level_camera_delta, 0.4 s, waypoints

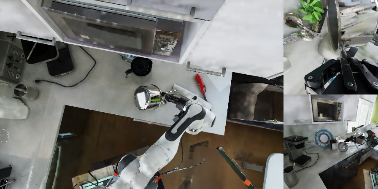R 144 1314 183, -73 46 50, -58 -81 -10, 5. Camera 1467, 0 99 14, 100 0 0

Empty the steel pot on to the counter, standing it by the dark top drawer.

R493504499494508524495
